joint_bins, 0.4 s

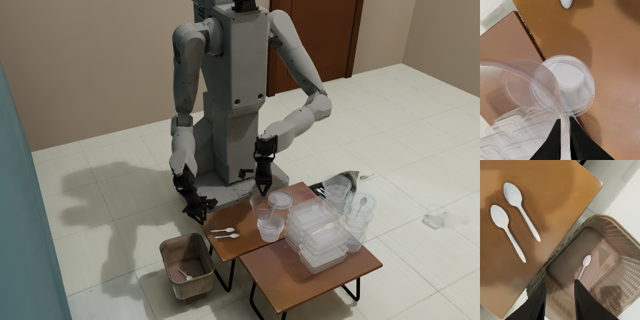R joints 11 -4 -22 98 59 -30 80, 417 -370 123, 25 25 -94, 61 -79 -5, 24. L joints 39 17 -71 -92 -49 37 79, 483 -118 222, 17 -10 -98, -85 48 -20, 8. Torso joints -565. Base. Camera 1663 -849 1338, -73 38 -56, 47 88 0

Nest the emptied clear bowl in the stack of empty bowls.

129 124 130 136 112 144 131 72 124 143 127 115 131 120 128 11 128 128 128 128
